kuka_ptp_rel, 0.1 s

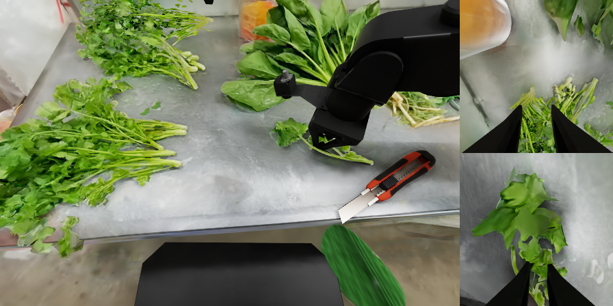R joints -99 39 114 -128 -94 -25 69, 422 -136 12, -1 0 -100, 88 -48 -1, 18. L joints 101 -3 -117 29 112 -74 -84, 702 67 126, -1 0 -100, -100 10 1, 33. Torso joints 220. Base. Camera 220 24 318, 50 1 -86, 1 -100 0

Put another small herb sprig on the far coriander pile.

R: GRIP(17.6)
L: PTP_REL {A1 0.12, A2 0.11, A3 -0.16, A4 -0.26, A5 1.20, A6 -0.22, A7 -0.96}
L: GRIP(34.1)
